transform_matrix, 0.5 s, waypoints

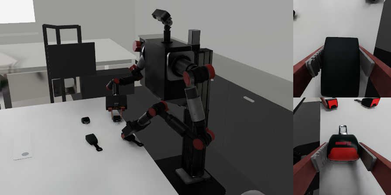R 310 -173 24, 23 78 -58, 96 -28 0, 51. L 326 84 21, 28 -65 -71, -92 -40 0, 50. Base. Camera 829 1665 855, -35 -87 -34, -93 37 0
right matrix: 0.166 0.960 0.227 0.310 0.555 -0.281 0.783 -0.173 0.815 -0.004 -0.579 0.024; gripper: 0.051
left matrix: 0.281 -0.918 0.280 0.326 -0.647 -0.397 -0.651 0.084 0.708 0.002 -0.706 0.021; gripper: 0.050
base: 0.000 0.000 0.000

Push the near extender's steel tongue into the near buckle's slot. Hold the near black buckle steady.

right matrix: -0.027 0.999 -0.039 0.348 0.574 0.047 0.817 -0.075 0.818 -0.001 -0.575 0.024; gripper: 0.010
left matrix: 0.185 -0.966 0.183 0.326 -0.683 -0.260 -0.682 0.083 0.707 0.001 -0.708 0.021; gripper: 0.008
